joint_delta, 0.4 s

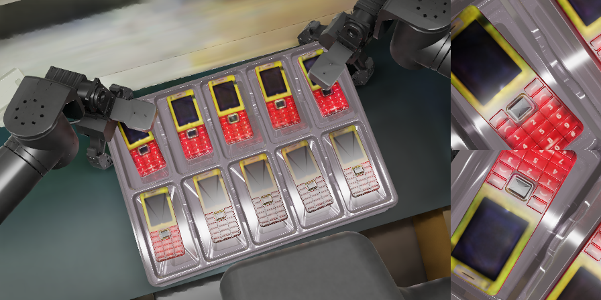R joints -54 -59 69 -96 16 1 80, 446 -265 -8, -2 3 -100, 80 60 0, 107. L joints -69 51 -86 -100 -11 17 -78, 424 197 -6, -4 -5 -100, -84 54 1, 108. Camera 157 47 1007, 17 -5 -98, -28 -96 0

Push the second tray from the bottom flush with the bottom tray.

R508485499480485499507501 L511494508496479506500500
